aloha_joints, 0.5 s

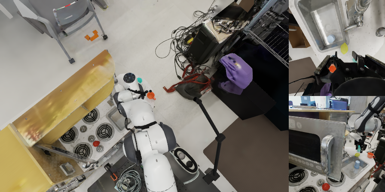R joints -25 63 1 -82 -4 144 82, 631 -291 140, 0 0 -100, 97 -24 0, 63. Camera 284 -105 1478, 21 -17 -96, -64 -77 0
[-0.445, 1.104, 0.015, -1.424, -0.065, 2.522, 1.435, 0.72]

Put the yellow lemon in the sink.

[-0.449, 1.109, 0.019, -1.409, -0.066, 2.509, 1.437, 0.72]
